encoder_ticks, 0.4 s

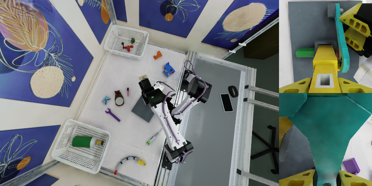R joints 77 125 73 -83 61 94, 204 -85 63, 78 -53 -35, -20 -72 66, 17. L joints -47 118 119 -83 13 57, 255 -33 174, -8 -25 -97, -97 26 1, 22. Camera 293 115 847, 8 -22 -97, -95 -31 -1
2927,3469,2882,1103,2744,3122,17,1508,3388,3405,1105,2198,2695,22

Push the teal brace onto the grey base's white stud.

2926,3502,2911,1061,2741,3117,0,1508,3388,3405,1105,2198,2695,0
